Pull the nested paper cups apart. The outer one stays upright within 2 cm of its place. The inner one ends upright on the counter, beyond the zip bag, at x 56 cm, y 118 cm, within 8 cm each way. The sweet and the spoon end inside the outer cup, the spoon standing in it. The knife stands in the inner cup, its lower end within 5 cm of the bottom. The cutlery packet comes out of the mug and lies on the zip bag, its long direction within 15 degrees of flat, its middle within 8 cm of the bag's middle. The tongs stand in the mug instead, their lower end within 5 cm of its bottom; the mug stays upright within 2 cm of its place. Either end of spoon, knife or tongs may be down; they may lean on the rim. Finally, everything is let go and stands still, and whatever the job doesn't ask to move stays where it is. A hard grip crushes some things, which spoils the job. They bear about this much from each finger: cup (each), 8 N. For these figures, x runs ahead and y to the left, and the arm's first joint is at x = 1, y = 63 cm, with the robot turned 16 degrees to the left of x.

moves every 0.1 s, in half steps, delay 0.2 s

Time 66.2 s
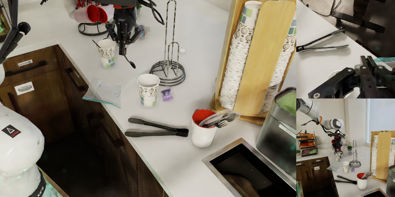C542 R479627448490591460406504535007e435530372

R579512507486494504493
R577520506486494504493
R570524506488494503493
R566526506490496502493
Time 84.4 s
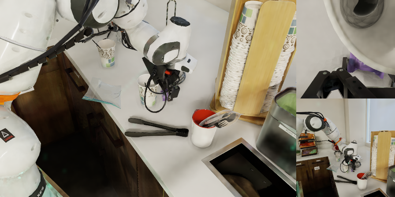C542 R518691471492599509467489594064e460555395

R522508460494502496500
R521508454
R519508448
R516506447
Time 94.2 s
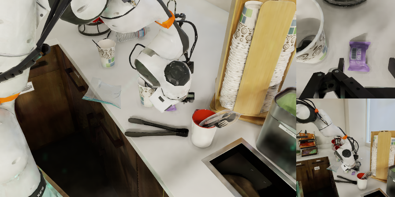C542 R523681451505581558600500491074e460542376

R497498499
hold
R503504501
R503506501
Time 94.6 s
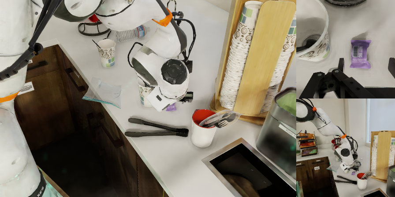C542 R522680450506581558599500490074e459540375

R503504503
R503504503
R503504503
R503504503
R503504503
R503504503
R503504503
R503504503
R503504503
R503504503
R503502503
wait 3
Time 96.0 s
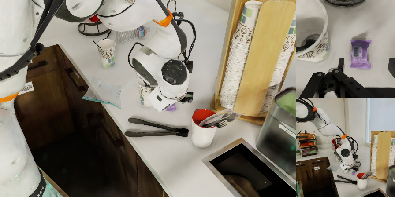C542 R522680450506581558599500490074e459540375

hold
hold
R500508504500500500479
R500514509500502500479
R499524518499504498481
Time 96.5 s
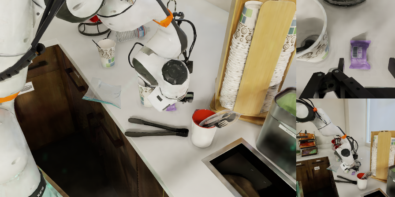C542 R523680450506581558599500490073e459541375

R500532524499504498492
R500538530
R500540530
R504532524
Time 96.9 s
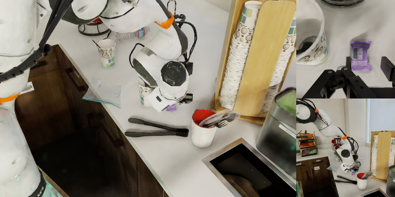C542 R523683452507581558599501487053e461542377

R504528520
R505522517
R504518518
R503518516
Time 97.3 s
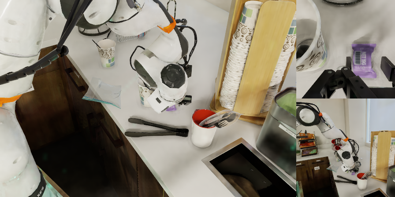C542 R523687455506581558599501487053e463546380

R501518517
R499514513
R501512513
R500510511
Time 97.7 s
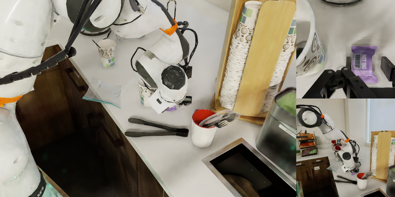C542 R523690457507581558599501487053e465548381

R500508509
R499504507
R498502505
R497502503
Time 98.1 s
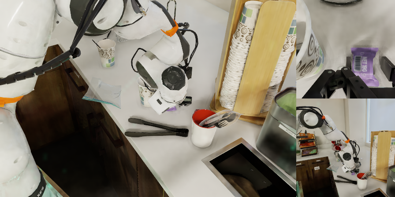C542 R523691458507581558599501487053e466549382

hold
hold
hold
hold
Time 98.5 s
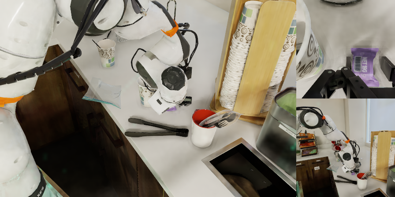C542 R523691458507581558599501487053e466549382

hold
hold
hold
hold
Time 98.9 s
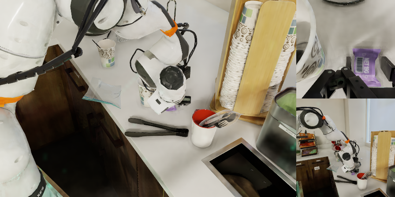C542 R523691458507581558599500488053e466549383

R502500499502502499460
R502498499502502499460
R502498499500502500460
R502500499500500500460
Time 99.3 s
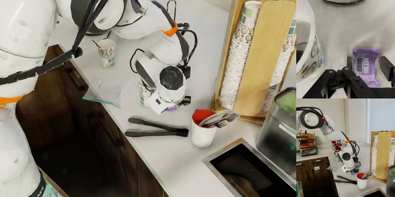C542 R523691458508581558599499487047e466549383

R501492497501500502460
R503484497501500502460
R506462493
R507442490
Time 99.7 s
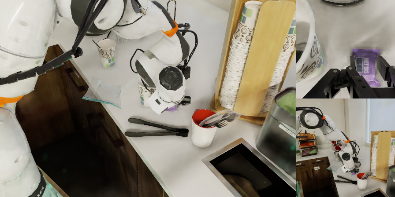C542 R523691458508581558599499487042e465549383

R507408490491496500490
R503382488480490500490
R486374489469484498490
R468374488460482498490
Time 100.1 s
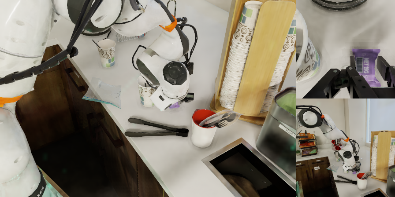C542 R526686459508582556599498489042e464547382

R447386488456480500490
R434398485452480501490
R429412479451482502490
R432420475451482502490
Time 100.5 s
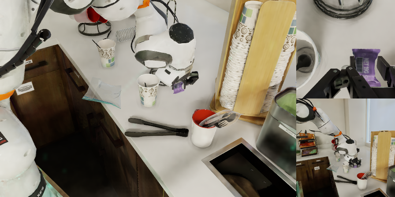C542 R527670461506591542600492502042e454540379

R432428475452484501490
R436432478452482499490
R440440483454484499490
R441446485455486498490
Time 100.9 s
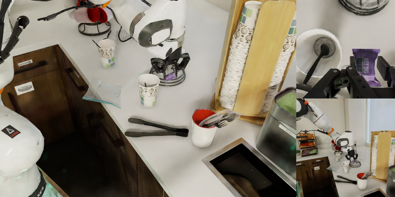C542 R518658462504598520598492516041e444534377

R444458487459488496490
R446468487462490497490
R452480484466492497490
R458490484470494496490
